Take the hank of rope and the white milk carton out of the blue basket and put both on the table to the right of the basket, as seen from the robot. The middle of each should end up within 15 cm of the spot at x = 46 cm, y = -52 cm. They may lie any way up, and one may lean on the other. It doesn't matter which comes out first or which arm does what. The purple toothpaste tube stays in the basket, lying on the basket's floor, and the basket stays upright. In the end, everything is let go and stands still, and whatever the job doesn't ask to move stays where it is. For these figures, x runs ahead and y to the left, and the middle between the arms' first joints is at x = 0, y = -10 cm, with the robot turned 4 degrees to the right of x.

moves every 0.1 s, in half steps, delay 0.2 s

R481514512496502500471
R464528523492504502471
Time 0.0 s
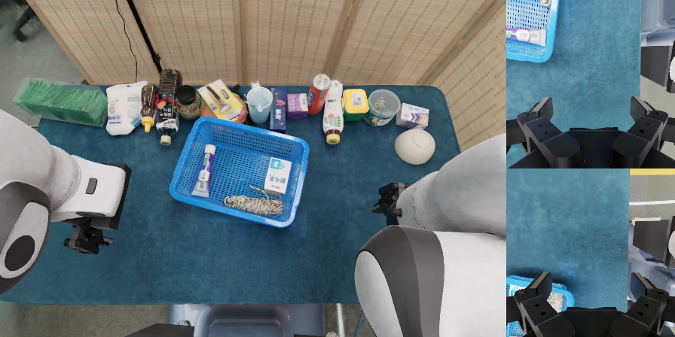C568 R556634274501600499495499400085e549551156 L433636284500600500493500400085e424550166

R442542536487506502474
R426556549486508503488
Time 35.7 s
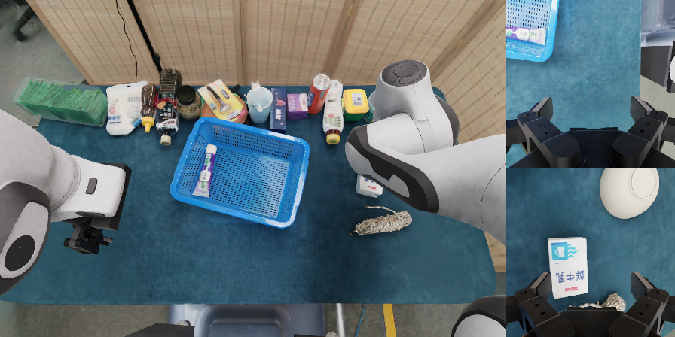C568 R591679333533594494591467475085e561556237 L433636284500600500493500400085e424550166

R494496492
R498494496
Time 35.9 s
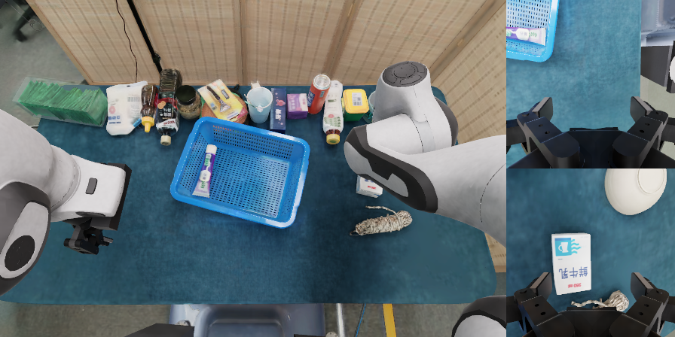C568 R590680332531595492592468476085e561556237 L433636284500600500493500400085e424550166

R501492497
R501492497
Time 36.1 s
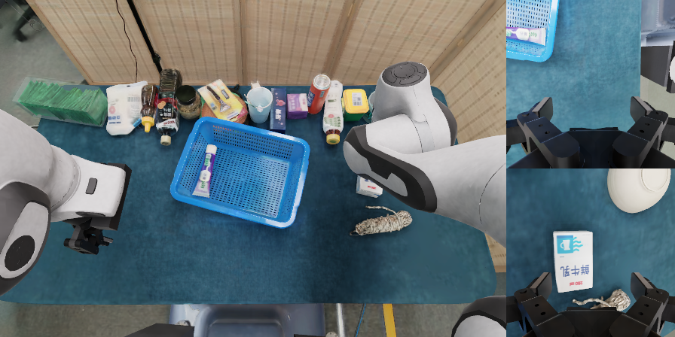C568 R589680331530595492592469477085e561556237 L433636284500600500493500400085e424550166

R501496497
hold
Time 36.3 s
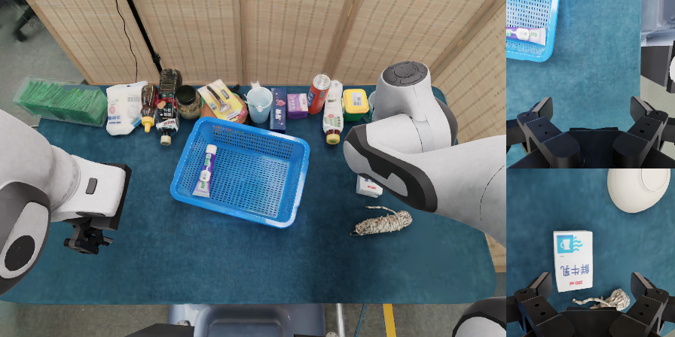C568 R589680331530595492592469477085e561556237 L433636284500600500493500400085e424550166

hold
hold
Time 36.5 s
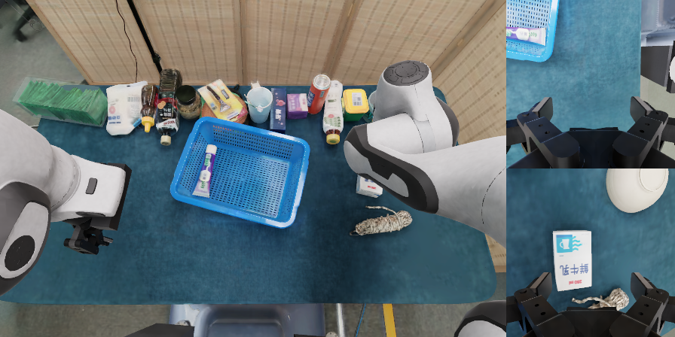C568 R589679331530595492592469477085e561555236 L433636284500600500493500400085e424550166

hold
hold
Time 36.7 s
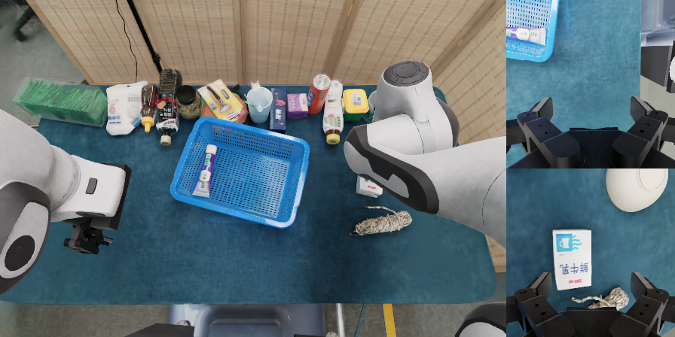C568 R589679331530595492592469477085e561555236 L433636284500600500493500400085e424550166

hold
hold
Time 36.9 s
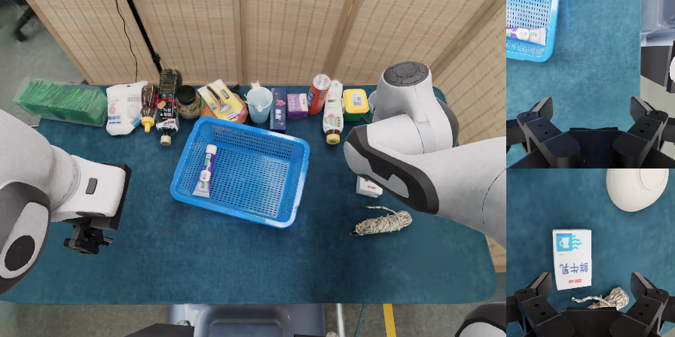C568 R589679330530595492592469477085e561555236 L433636284500600500493500400085e424550166

hold
hold
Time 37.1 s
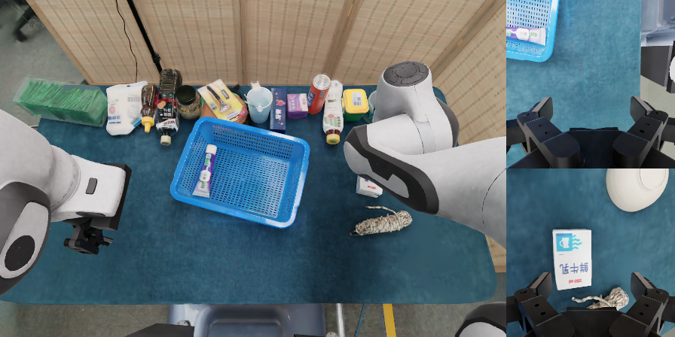C568 R589679330530595492592469477085e561555236 L433636284500600500493500400085e424550166

hold
hold
